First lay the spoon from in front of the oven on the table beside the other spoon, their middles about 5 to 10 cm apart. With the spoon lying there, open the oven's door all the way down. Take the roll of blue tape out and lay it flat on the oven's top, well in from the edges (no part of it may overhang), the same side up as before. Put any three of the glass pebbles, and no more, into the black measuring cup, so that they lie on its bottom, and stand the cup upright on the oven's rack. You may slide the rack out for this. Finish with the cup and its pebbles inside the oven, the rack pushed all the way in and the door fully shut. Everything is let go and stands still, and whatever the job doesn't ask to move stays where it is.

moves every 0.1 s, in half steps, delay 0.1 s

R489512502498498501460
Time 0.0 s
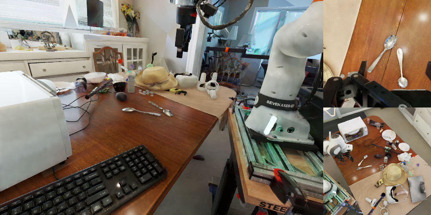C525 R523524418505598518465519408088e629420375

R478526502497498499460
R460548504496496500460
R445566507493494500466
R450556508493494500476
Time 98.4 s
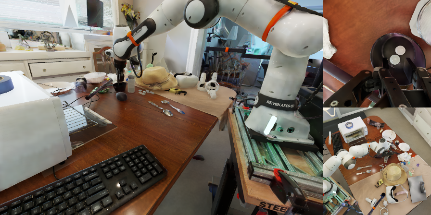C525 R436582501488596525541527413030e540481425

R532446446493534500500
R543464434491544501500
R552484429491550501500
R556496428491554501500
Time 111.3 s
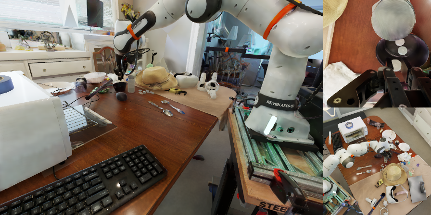C525 R438576503487596524466519408019e540477424

R503498498
R503498498
R503498498
R503500498
R503500498
R503502498
R503500498
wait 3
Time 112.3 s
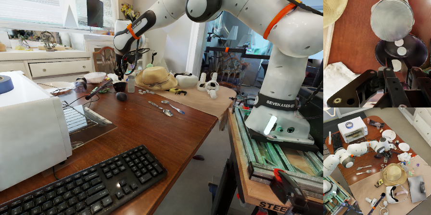C525 R438576503488596524466519408019e540476423

hold
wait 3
R494514502
R488526500
R486538504
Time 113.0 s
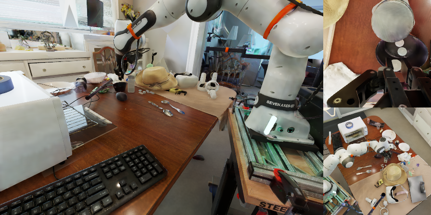C525 R439576503488596524466519408019e540476423

R485546507
R482542509
R480538513
R478534514
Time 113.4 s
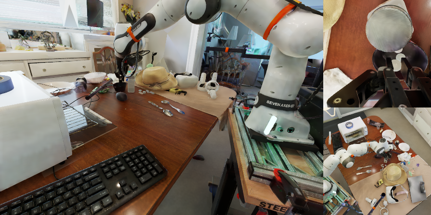C525 R440580502490597524467519408019e540478423

R478532514
R479526516
R479526516
R479526516503502505490
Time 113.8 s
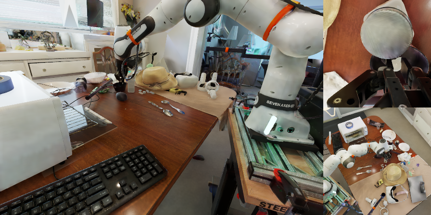C525 R440583502490597523468519407019e539480424

R482528516503502505490
R480524517503502505490
R480520517503502505490
R479514518503502508490
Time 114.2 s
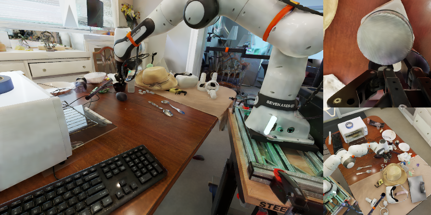C525 R440585502491597523468519407019e539482424

R480512517503502508490
R480510517503502508490
R482512516502502506490
R481510515502502506490
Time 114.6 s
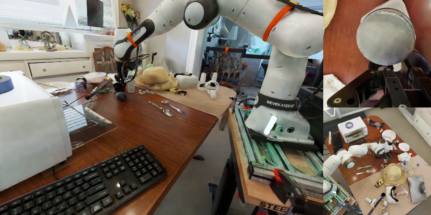C525 R440586502490597524468519407019e539483424

R481504512
R485498507
R489494502
R493494497
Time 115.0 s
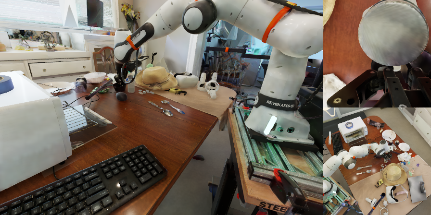C525 R438587504488596525466520408019e539486425

R498496497
R502498496
R505500497
R505502497
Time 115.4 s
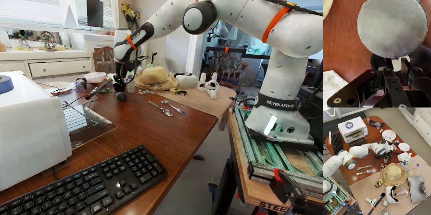C525 R437587504487596525466519408019e539487425

R505502497
R505502497
R505500497
R505500497
R505500497
R505500497
R505500497499500498514
R505500497499500498512
R503498498499500498512
R502498499500500500505
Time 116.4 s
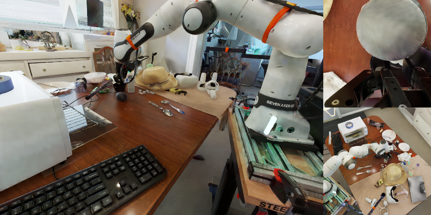C525 R437587504488596524466519408029e539487425

hold
hold
hold
hold
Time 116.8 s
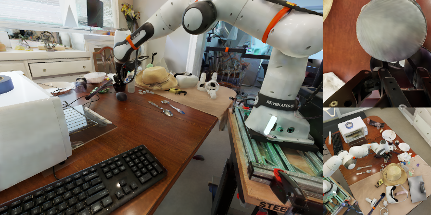C525 R437587504488596524466519408031e539487425

hold
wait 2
R502490499
R501484497
R502472496
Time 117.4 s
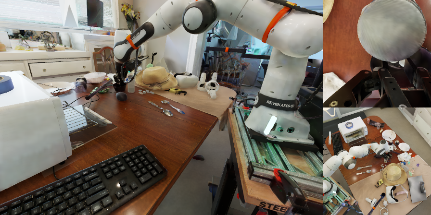C525 R437587504488596524466519408031e539486425

R501464494
R504454491502492496500
R505448485502486492500
R509462477504470483500
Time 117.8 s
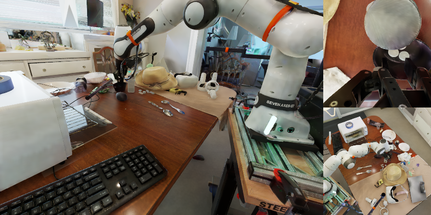C525 R437581504487596524466519408031e539482425

R515476471503458479500
R517492470504450476500
R517500470504448473500
R518504472504446473500
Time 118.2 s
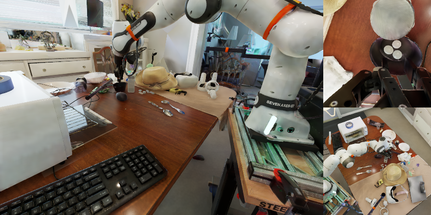C525 R438577500491597524485523404031e540478423

R516502473504446473500
R516502473504446473500
R515500476504446473500
R516502478506446472500
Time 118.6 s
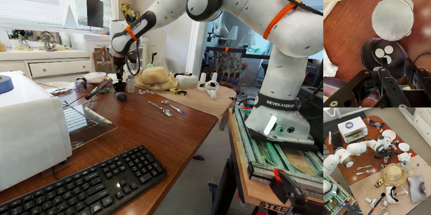C525 R440578496496597525513525404031e540476422

R515504479506446472500
R514516484505450475500
R511524491504454476500
R508530502504468483500
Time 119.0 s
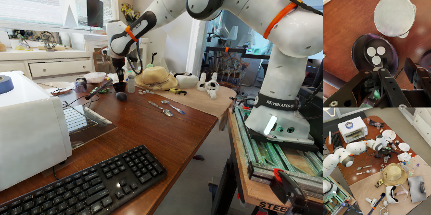C525 R441579492501596527540524411031e539476421

R506532510502482489500
R502534515501490494500
R499532517502494496500
R497530518
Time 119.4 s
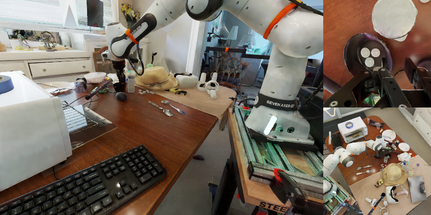C525 R443583491504596527548522415031e539476421

R495528522
R493528523
R492526524
R489520524
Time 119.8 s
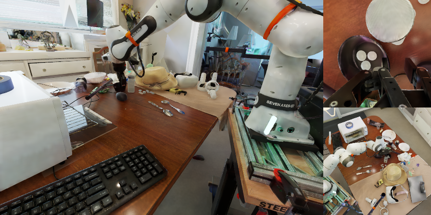C525 R444585491505596526549521415031e539478421

R486516523
R486512523504496502500
R486512523504496502500
R486512523504496502500
R484510522
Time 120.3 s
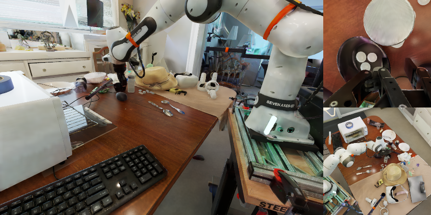C525 R445587491505596526549520415031e539479421

R483504518
R486498511
R490494506
R494492502
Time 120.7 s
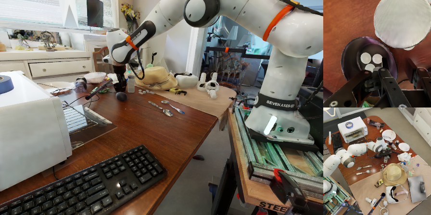C525 R443589494504596528550522416031e538482422

R499494498
R503498498
R505500497
R505500497
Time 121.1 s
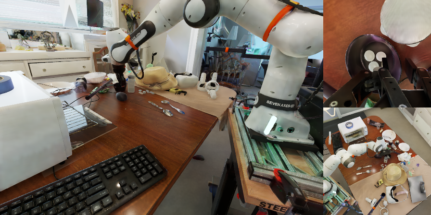C525 R442588494503596528550523417031e538482422

R505500497
R505500497
R505500497
R505500497
R505500497
R505500497
R505500497499500498469
R505500497499500498469
R503500498500500500472
R502498496500500500481
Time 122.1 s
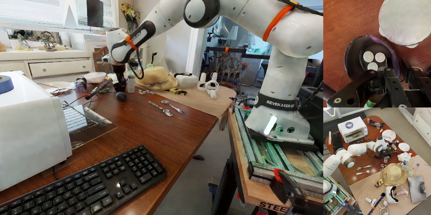C525 R443588494504596528550522417014e538482422

R501498497500500500490
R501498497500500500492
R501498497500500500492
R501498497500500500492
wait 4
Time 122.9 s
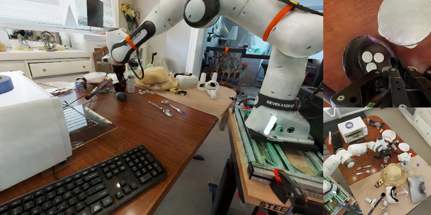C525 R443588494504596528550522417008e538482422

hold
hold
hold
hold
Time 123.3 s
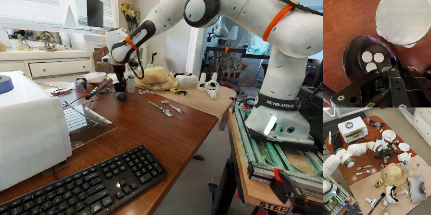C525 R443588493504596528551522417008e538482422

R499490503
R499482503
R495462503
R492446503
R485416502
R481392500
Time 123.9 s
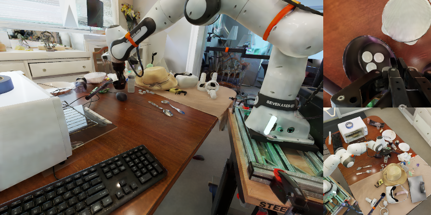C525 R442583494503596528550523417008e539479421

R486404471499490498492
R491424442497482499492
R501452416496476498492
R512474400498472497492
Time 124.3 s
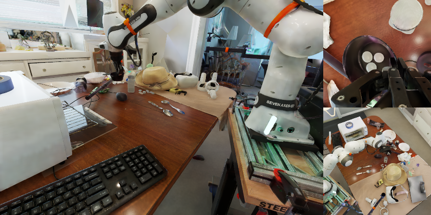C525 R439569491502596529553523419008e540472419

R514484396499470498492
R517488394498470501492
R517490423498476501492
R517488427498476501492
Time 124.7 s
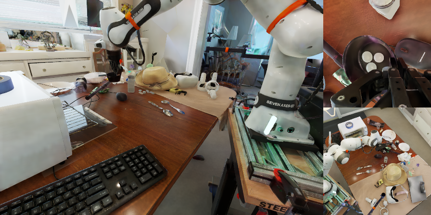C525 R440567476500596528564522426008e542461413

R515486426499474503492
R512484414499472503492
R509486432499478503492
R507484426499476503492
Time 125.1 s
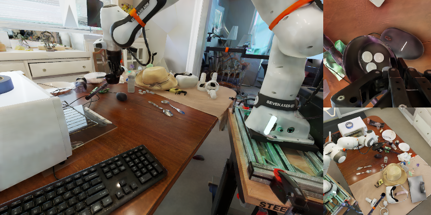C525 R442567464497596528572521434008e546454410

R505484426499474503492
R504482417499472503492
R501484435501478502492
R499484432502476503492
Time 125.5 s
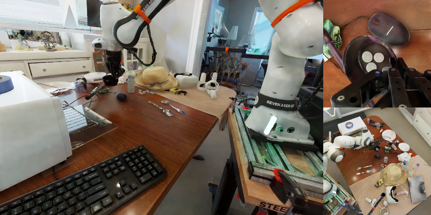C525 R443566452494596526579521443008e549448406

R495484429500474504492
R493484419500472504492
R493484438499478503492
R488484434499478503492
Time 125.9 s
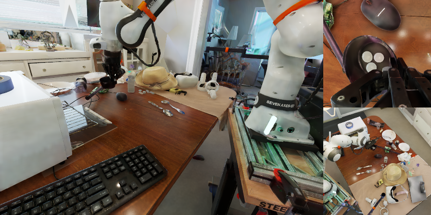C525 R444565440491596526586521453008e551444403

R484484430500474504492
R480484420500472504492
R480486439500478504492
R478486436500478504492
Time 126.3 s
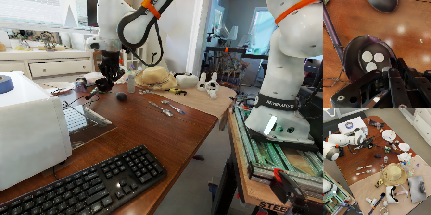C525 R444564429488596524591520463008e553442400

R471486433500476504492
R466486422500472504492
R469488441500478504492
R467488438500476504492
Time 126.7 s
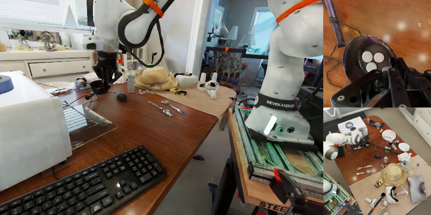C525 R443564417486596523594520474008e553441397

R463488436500476504492
R460488423500472504492
R464490440499478506492
R461490435499478506492
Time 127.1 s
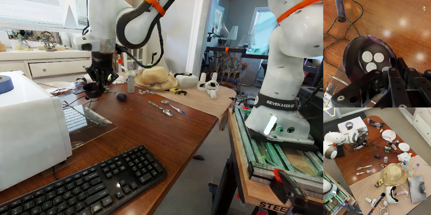C525 R441564406483596521597520485008e553440395

R458492434499476506492
R453492423500474504492
R457494440500480504492
R452496436499478506492
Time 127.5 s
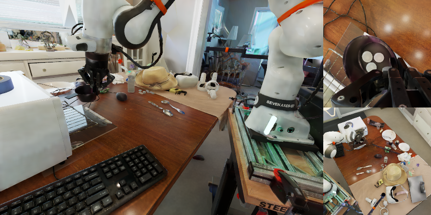C525 R439563395481596519598520496008e552440393

R447498432498476504492
R443498425498474504492
R443500441498480504492
R443508448499482506492
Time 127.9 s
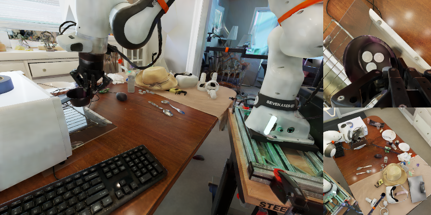C525 R438562384479596516598520508008e552441390

R444514457499484506492
R445518459498486504492
R445518462498488504492
R447514472498490504492
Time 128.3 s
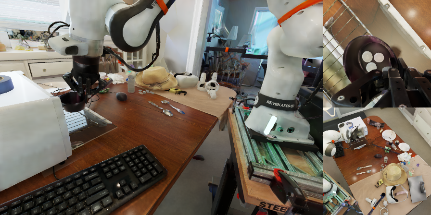C525 R436564377478596514597520516008e550442389

R450516485499494506492
R454518494499498506492
R455520500
R455520500497500507492
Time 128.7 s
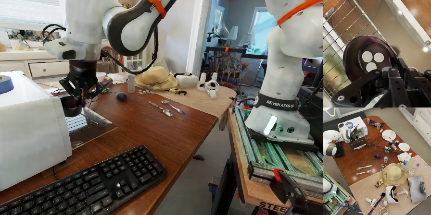C525 R435566374478596514596520519008e548444388

R455520500497500507492
R454520503497502507492
R456518505499502506492
R456512505499502506492
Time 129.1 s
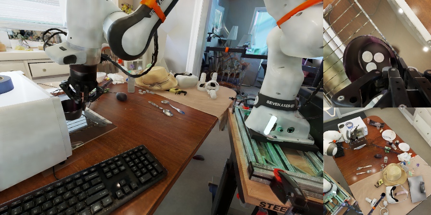C525 R435569373478597513596520520008e547445388

R454506503499502506492
R454502503497502507492
R456500502497502507492
R457502504499502506492
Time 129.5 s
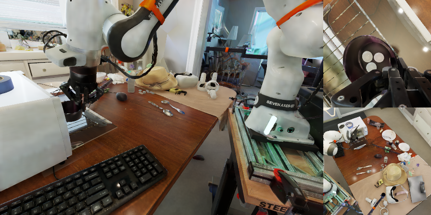C525 R435570373478597513596519520008e546446389

R462502503499502506492
R466500503
R477496501
R482496505
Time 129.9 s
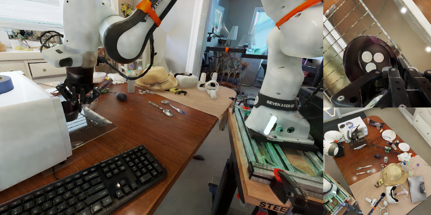C525 R432571373476596513596521520008e545448389

R485496507
R488498508
R488498508
R488498508
R488498508
R488498508
R488498508
R488498508
R488498508
R488498508
R488498508499502503523
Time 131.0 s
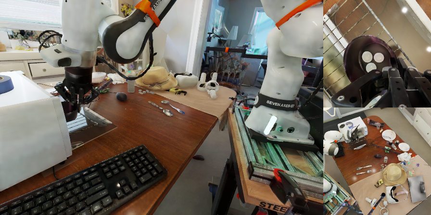C525 R431571373476596513596521520008e545449389

R488498508499502503523
R488498508499502503522
R499500503500502500513
R507500496500500500505
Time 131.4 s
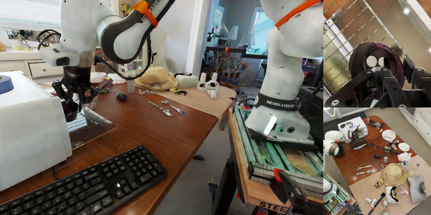C525 R429571374475596513596523519029e544449389

R509498496
R511496495
R511496495
R511496495
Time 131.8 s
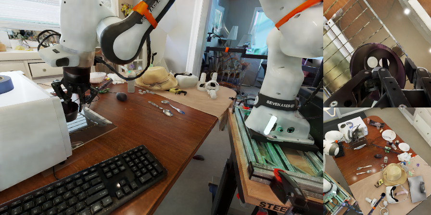C525 R428571374475596513595523519031e544450389

R509496496
R511496498
R510496501
R510482501
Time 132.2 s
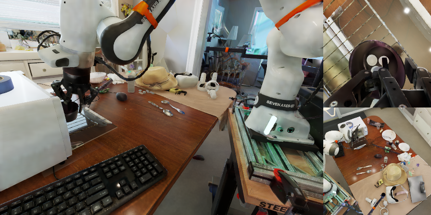C525 R429571373475596513596523519031e544450389

R512468500
R517450501497504499500
R525438503493508497500
R534450516483520496500
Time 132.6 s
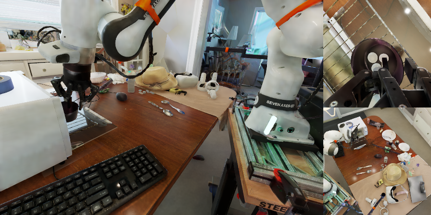C525 R429567373474596513595524519031e546447389

R541466531472530494500
R544484543467536493500
R542494547462538493500
R534500542462536496500
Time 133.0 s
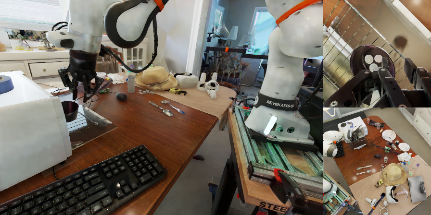C525 R434562377476597505597524502031e550443393

R531502537460536497500
R527504530461534499500
R523506525461534499500
R519512519461534499500
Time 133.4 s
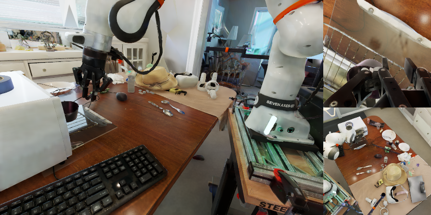C525 R438563383478597492595520478031e553441399

R514518515461534499500
R507526507461532501500
R499536503461532501500
R493546497459534503500
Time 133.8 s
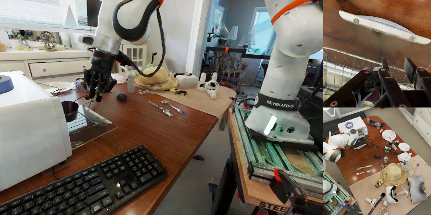C525 R442566386476595480589513456031e555441406

R488554496459534503500
R482554490466526503500
R476550489476516503500
R474542488483510504500
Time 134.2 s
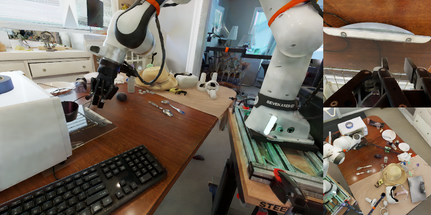C525 R443573386472591469580504440031e553445412

R473532487486506504500
R469524489489504505500
R469520492489504505500
R466518495491504504500
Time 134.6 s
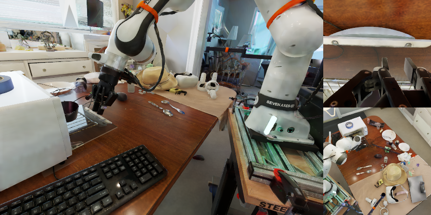C525 R443578384471590467578502437031e551449414

R467518497491504504500
R467520497491504504500
R469516496491504504500
R472510497492502503500
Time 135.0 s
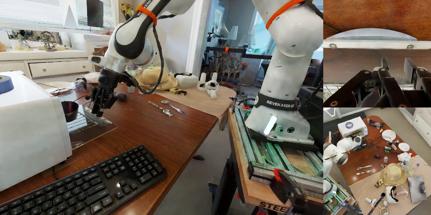C525 R442580384471589466577501436031e550451415

R472506497493502504500
R471502499493502504500
R474502500493500504500
R474502500495500503500
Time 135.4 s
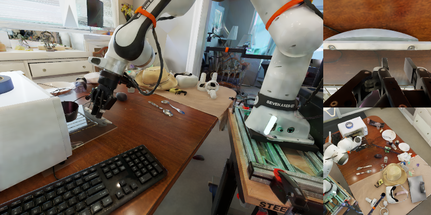C525 R442581383470589465576500436031e549452416

R477504501
R484504501
R493504500
hold
